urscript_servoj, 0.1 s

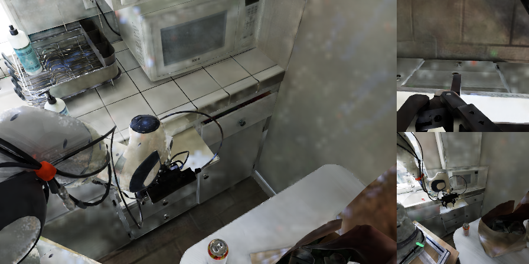R joints 3 -13 -12 -165 -7 154 -57, 354 -43 4, 1 0 -100, -81 58 -1, 68. Camera -29 -332 880, 58 24 -78, 39 -92 0
servoj([0.0562, -0.2315, -0.2019, -2.8787, -0.1138, 2.6794, -0.9979])
rq_move(58)

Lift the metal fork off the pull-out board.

servoj([0.1256, -0.1388, -0.1713, -2.7965, -0.0672, 2.6711, -1.0129])
rq_move(144)
